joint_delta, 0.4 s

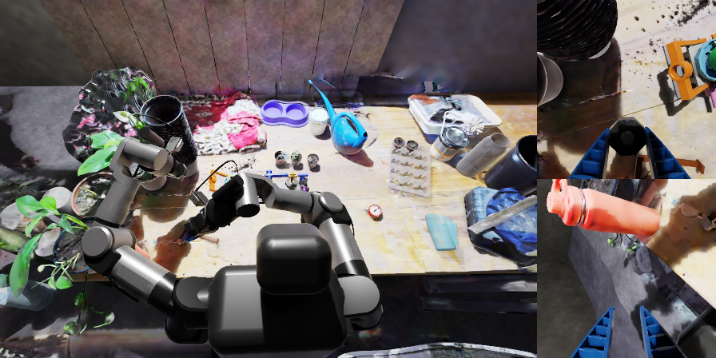R joints -88 -12 45 -93 -88 69 -26, 208 277 270, -25 73 -63, 39 -52 -76, 25. L joints -71 79 -39 -82 90 88 82, 482 350 229, 34 -8 -94, -25 -97 0, 32. Camera -89 27 1154, 51 -2 -86, -3 -100 1

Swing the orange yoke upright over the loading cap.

R402515611517679490484501 L501501501497501497499468
